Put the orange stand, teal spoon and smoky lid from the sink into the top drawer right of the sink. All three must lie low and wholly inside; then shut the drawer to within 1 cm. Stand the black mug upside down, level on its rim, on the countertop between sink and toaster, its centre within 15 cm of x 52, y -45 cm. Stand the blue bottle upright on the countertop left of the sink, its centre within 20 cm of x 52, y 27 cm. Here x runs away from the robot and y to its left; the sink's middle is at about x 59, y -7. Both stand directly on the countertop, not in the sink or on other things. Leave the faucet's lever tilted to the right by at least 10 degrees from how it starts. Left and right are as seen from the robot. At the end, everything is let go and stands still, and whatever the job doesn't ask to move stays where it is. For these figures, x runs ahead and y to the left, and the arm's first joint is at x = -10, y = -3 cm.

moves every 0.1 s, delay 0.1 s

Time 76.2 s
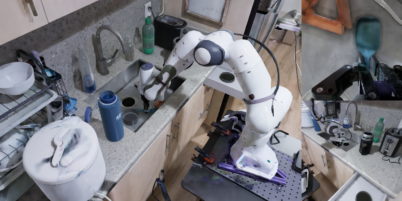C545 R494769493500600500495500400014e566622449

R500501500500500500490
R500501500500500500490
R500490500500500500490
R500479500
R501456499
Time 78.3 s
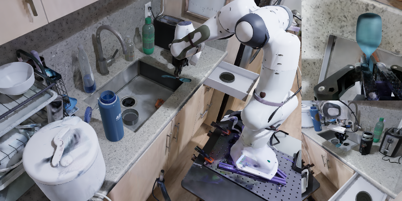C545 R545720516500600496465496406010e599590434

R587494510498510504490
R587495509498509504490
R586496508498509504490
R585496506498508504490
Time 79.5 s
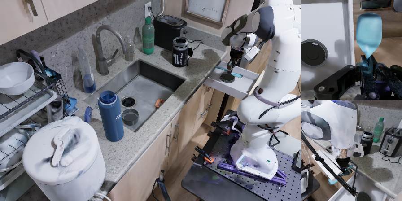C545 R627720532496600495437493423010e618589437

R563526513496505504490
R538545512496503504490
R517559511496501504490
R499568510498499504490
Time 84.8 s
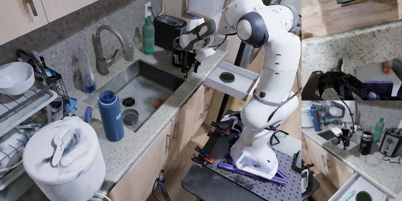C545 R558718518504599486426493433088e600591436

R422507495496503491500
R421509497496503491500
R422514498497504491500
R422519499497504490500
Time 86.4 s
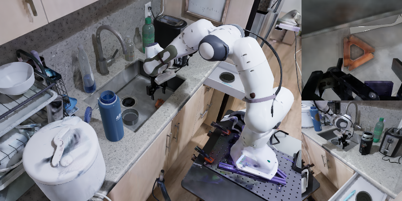C545 R513753508515597479423498436088e572618452

R504500504
R503500503
hold
hold
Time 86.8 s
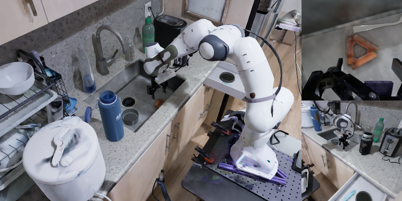C545 R514753509516597481423500437088e572618452

hold
R499500498
R499501498
hold
hold
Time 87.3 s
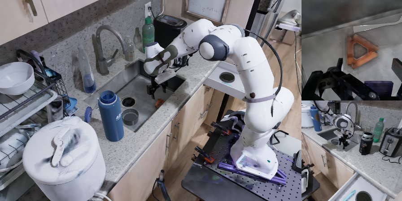C545 R514753509516597481422500437088e572618452

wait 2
R502511498
R503521497
R504533496499500499500
R504541496
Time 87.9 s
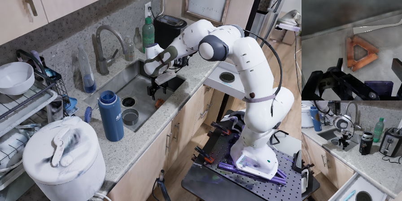C545 R515755508517597480422500437088e572619453

R502539499
R500533501
R497520503
R496509505
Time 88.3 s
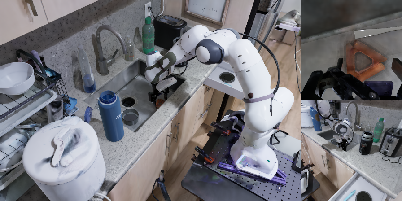C545 R517765506518596478422500437088e570624455

R495502505
R496499505
R497499504
R498500503
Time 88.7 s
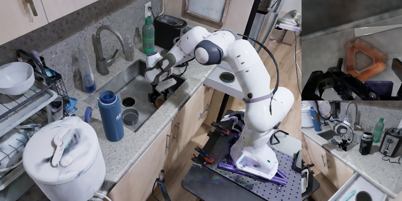C545 R516768507517596479422500437088e569626456

R500504501
R501508499
R502512498
R503515497
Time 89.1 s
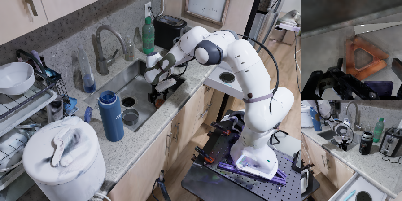C545 R516768507516597480422500437088e569626456

R503512498
R502508498
R501504499
hold
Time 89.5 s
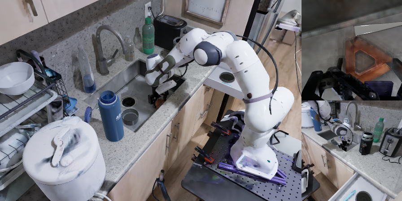C545 R516771507516596480422500437088e569628456

R501501500500500500460
R501501500500500500460
R501501500500500500460
R501501500500500500460
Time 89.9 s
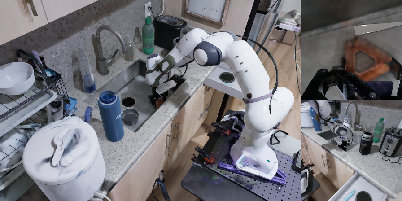C545 R516771507516597480422500437078e569628456

R501501500500500500460
R501501500500500500460
R501490500
R501480500
R501457500
R501435499
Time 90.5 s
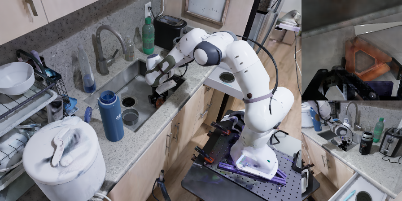C545 R516771507516597480422500437078e569628456

R503413497
R507398492
R510392489
R512392486
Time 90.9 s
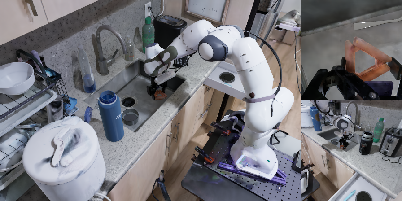C545 R514751511515597482422500437078e573618452

R529404489498499499490
R545416492497497499490
R569445498497495499490
R587468504497492498490
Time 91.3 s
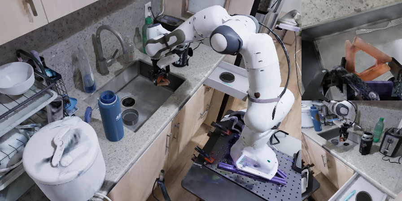C545 R518724512515597482423500437078e581604445

R597486506497491498490
R599494506497490499490
R595496507498490500490
R591495509499491501490
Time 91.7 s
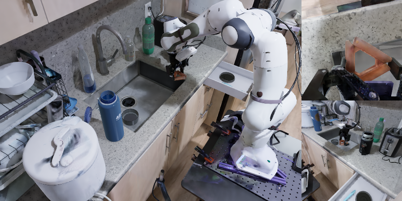C545 R545720518519596481427501432078e591597443

R588493509500491502490
R587492510500492502490
R586492511500492502490
R585493512500493502490
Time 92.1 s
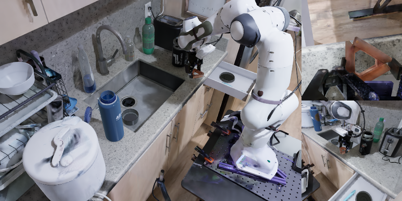C545 R573721525520596482431501427078e599594442

R584494514500493502490
R583495515500494502490
R583495516500494502490
R582495517500494502490
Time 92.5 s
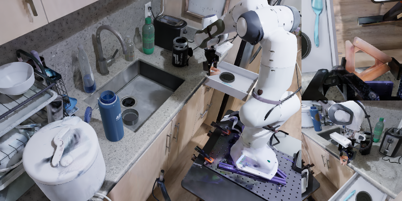C545 R600721531521596482434500424078e606593443

R582496519500494502490
R581498521500494501490
R581500524500494501490
R581501527500494501490
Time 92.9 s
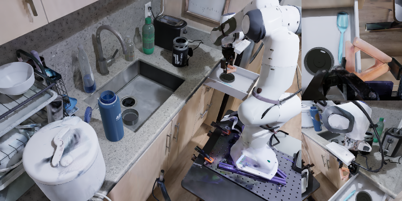C545 R626720536521596484437500422078e613594445

R582504530500495501490
R582505532499495501490
R570520529499495501490
R557534527499496501490
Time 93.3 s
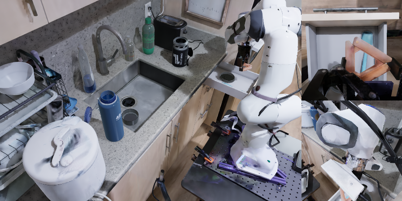C545 R649720542521596484440501420078e618597450

R533551521499497502490
R515562516500497502490
R503567512
R497568510
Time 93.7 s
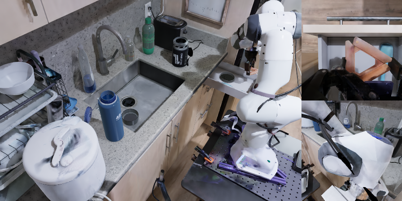C545 R665735546523596484442501419078e622606460

R496564509
R497559509
R498545509
R499533509
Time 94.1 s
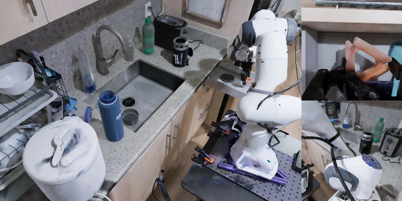C545 R664754546523596484443500418078e622616468

R499522509
R498515509
R497508508
R497504507501502502490
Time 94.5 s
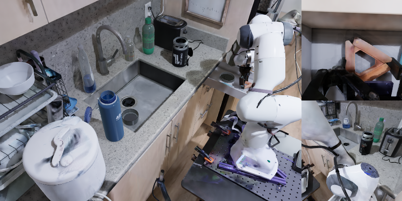C545 R665762547523596484444500417078e623622472

R497501506501502502490
R497499506501502502490
R497499505501502502490
R497499505501502502490
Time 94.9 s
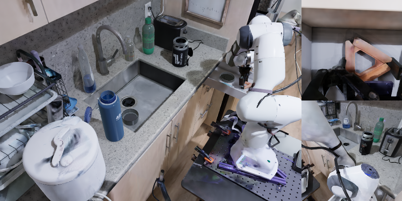C545 R665763548523596484444500417078e623623472

R498500504
R498500502
hold
hold
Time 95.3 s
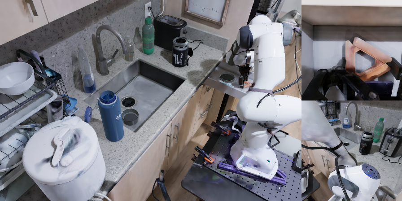C545 R664763549522597485442500418078e623623473

hold
hold
hold
R500499499499499500514
R500499499499499500511
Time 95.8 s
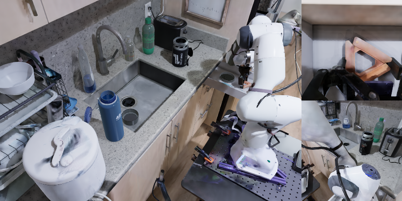C545 R664763549521597485442500419078e623623473

R500499499499499500511
R500499499499500500506
R500487499
R500475499
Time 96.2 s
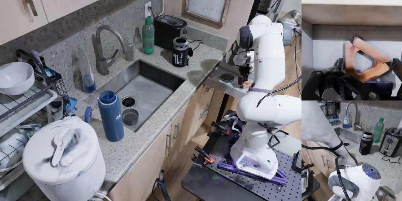C545 R664763549521597485442500418088e623623472

R501459498503500505500
R503445496507500510500
R504435491510500514500
R504430485511500517500
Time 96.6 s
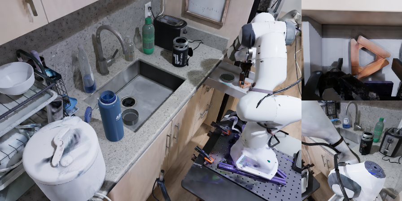C545 R664757551519597487443500418088e624620471

R506436477512500518500
R506445472512500518500
R511460465512500517500
R516473460512500517500
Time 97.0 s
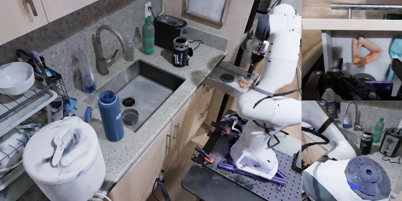C545 R667738550499600499443498418088e633607459

R536480458514501516500
R552486453515503516500
R563490449515503515500
R551494451514502515500
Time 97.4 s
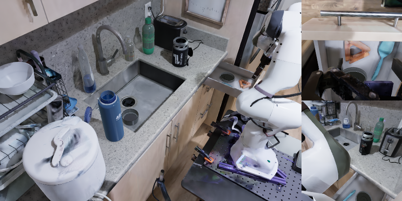C545 R674734540480597512443498418088e641601450

R534500456513501516500
R523504461512500516500
R515518469512499516500
R511532475511499515500
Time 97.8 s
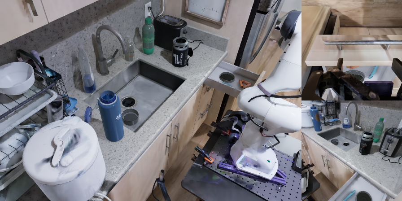C545 R689734528464590525442500419088e652601443

R502556487511500515500
R495574497510500515500
R488570508508500512500
R483560515506500510500
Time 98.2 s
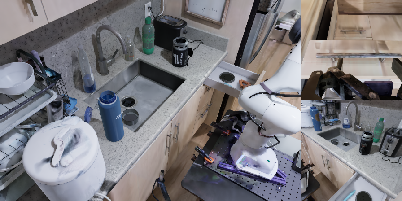C545 R690747523451579536442500419088e662608443

R479538520504500506500
R477518523502500503500
R470506527
R464501530
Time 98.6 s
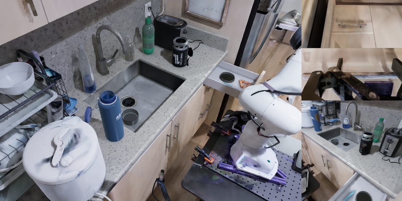C545 R682759528444573539442499418088e669619448

R452501536
R439500543
R430500547
R427499548498500498500
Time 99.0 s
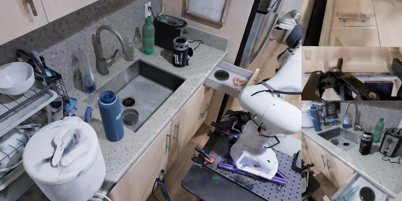C545 R671760538444573540442500418088e665620452

R428499547498500498500
R430499545
R432499545
R433499546
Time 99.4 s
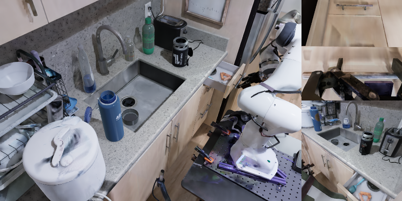C545 R653760550444573539443500418088e659621458

R434500546
R434500547
R442500542
R450500536
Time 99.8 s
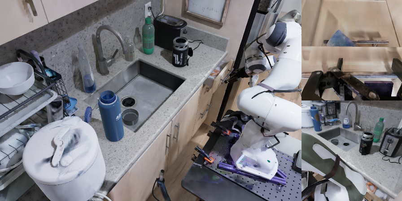C545 R632759565444573538443500418088e651624465

R463500528
R474501521499502498500
R481501517499503498500
R485502515499503498500
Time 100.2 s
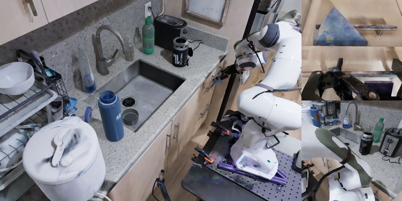C545 R621759572443573538444499417088e646627470

R490502511499502497500
R493502509499502497500
R496502507499502497500
R498502505499502497500
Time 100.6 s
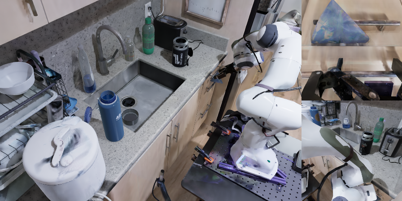C545 R618759574443573538444499417088e645628471

R499502505499502497500
R499502504499502497500
R498502503499502497500
R498501502
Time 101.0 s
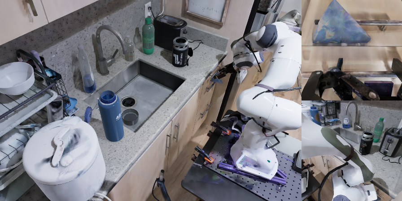C545 R618759575444573539443499418088e644628471

hold
hold
hold
hold
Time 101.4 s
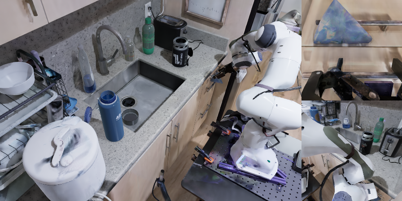C545 R618760576446575539442500419088e643628471

R509498492
R518497486
R529485478
R539472469
